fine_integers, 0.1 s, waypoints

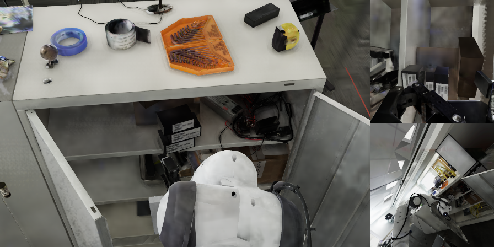R 656 316 -179, 69 70 -18, 14 12 98, 77. Camera -28 6 855, 63 22 -75, 34 -94 0
65590,31595,-17934,8183,19370,16239,7666

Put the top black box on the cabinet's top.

70756,32231,-19967,8683,17783,15994,7722
